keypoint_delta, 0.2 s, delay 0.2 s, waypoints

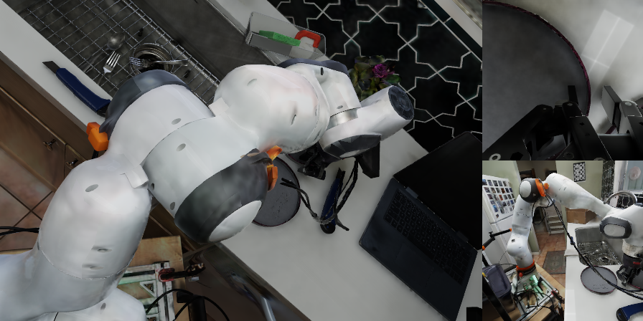R 521 841 349, 0 100 -1, -20 -1 -98, 32. Camera 856, 36 87 34, 92 -38 0

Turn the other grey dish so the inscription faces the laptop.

R497499500497500498501500506
